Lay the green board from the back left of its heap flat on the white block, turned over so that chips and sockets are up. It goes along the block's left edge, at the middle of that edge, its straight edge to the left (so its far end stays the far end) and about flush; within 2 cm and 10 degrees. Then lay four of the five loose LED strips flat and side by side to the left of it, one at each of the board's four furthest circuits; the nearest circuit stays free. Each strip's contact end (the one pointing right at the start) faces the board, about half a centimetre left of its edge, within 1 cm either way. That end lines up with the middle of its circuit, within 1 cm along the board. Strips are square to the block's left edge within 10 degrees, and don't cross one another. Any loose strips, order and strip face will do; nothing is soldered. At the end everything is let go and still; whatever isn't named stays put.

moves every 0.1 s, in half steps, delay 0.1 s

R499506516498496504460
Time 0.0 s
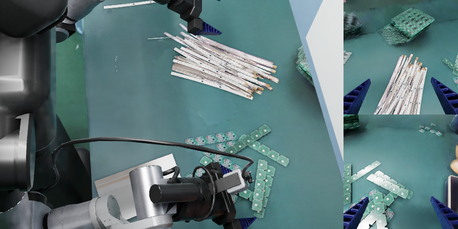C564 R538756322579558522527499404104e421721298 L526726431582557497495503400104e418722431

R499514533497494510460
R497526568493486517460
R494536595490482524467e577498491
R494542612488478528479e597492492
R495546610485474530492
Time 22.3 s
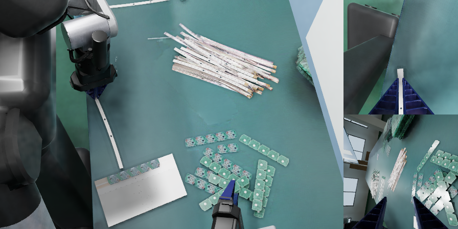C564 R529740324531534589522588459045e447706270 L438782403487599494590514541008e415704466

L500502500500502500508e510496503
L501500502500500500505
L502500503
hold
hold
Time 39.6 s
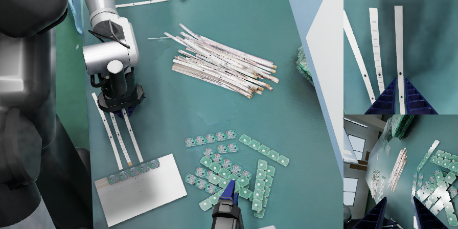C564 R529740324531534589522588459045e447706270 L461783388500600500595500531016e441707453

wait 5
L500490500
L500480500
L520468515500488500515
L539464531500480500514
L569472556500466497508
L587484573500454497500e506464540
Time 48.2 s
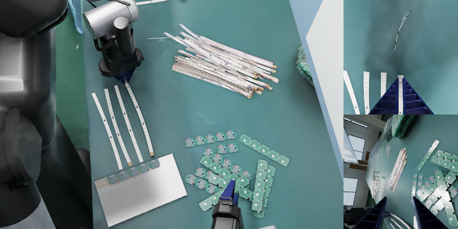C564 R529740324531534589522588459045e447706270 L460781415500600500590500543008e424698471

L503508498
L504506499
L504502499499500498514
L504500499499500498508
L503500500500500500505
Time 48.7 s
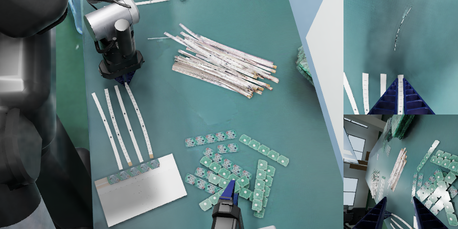C564 R529740324531534589522588459045e447706270 L460783414499600500591501542014e424698471

L504500502
L504500502
hold
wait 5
L500490500
L500480500
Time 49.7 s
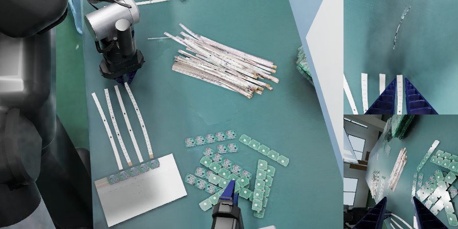C564 R529740324531534589522588459045e447706270 L460782414499600500591501542016e425698471

L500458493500502500540
L497442485500504500540
L498428467498508501540
L496422453500510503521
L498422442497512502509
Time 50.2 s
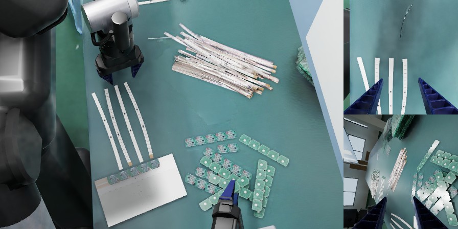C564 R529740324531534589522588459045e447706270 L459772412497600500592502539061e428697471

L495426442497512502500
L498446460498508501500e563484482
L499462471497506500500e557472494
L500484493
L500496497
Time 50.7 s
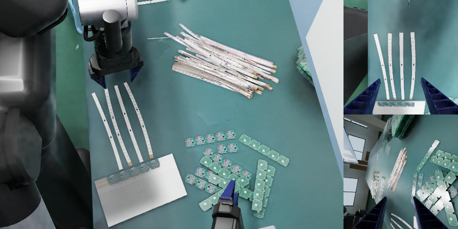C564 R529740324531534589522588459045e447706270 L458755399495600498595505531070e443696465

hold
hold
hold
hold
hold
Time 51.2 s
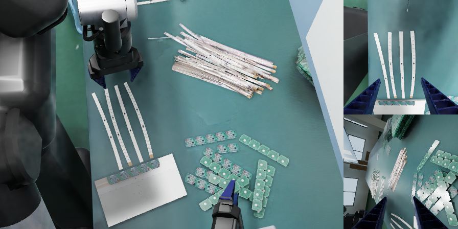C564 R529740324531534589522588459045e447706270 L458755399495600498595505531070e444696465

hold
hold
hold
hold
hold
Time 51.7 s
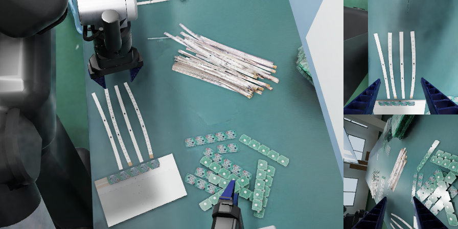C564 R529740324531534589522588459045e447706270 L458755399495600498595505531070e444696465

hold
hold
hold
hold
hold
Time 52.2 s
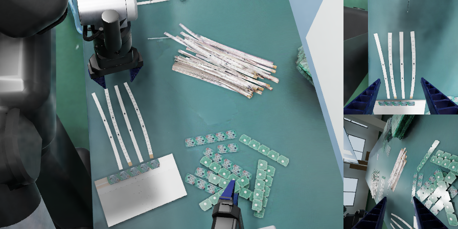C564 R529740324531534589522588459045e447706270 L458755399495600498595505531070e444696465

done
